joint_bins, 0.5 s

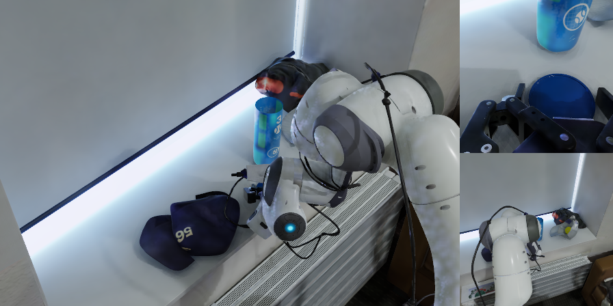R joints 5 44 -7 -114 -143 141 -12, 668 -90 8, 76 -43 -50, -49 -87 1, 88. Camera -168 588 1081, 63 -41 -66, -55 -84 0

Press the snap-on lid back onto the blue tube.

128 128 128 128 128 128 129 106
